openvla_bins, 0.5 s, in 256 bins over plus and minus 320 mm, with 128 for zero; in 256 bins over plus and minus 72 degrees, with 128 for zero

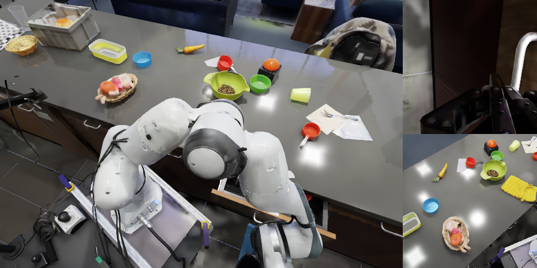R 275 403 836, 18 -1 98, 26 -96 -5, 0. Camera 796, 0 -55 -83

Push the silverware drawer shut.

137 109 140 128 128 128 0
